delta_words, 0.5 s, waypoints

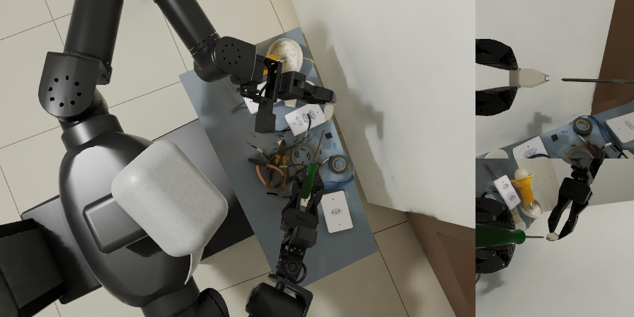R 176 986 -3, 29 36 89, 95 0 -31, 23. L 230 1003 190, 84 52 -16, -52 85 6, 23. Camera 1257, -1 100 4, 100 1 0

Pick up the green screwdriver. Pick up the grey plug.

R right 7 away 15 tipaway 0 close 23 L right 1 up 2 tipaway 0 close 12
